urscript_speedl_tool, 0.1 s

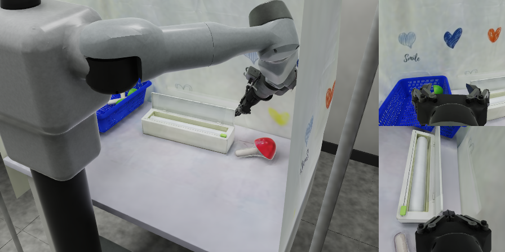R 167 740 1177, -38 81 44, 36 -31 88, 0. L -320 619 1218, 59 25 77, 79 0 -61, 89. Camera 840, 0 56 83, 100 0 0

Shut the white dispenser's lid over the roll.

speedl(in_tool([0.011, -0.025, -0.023, 0.00, 0.00, 0.00]), a=5) # right
rq_move(255) # right
speedl(in_tool([0.000, 0.000, 0.000, 0.00, 0.00, 0.00]), a=5) # left
rq_move(0) # left
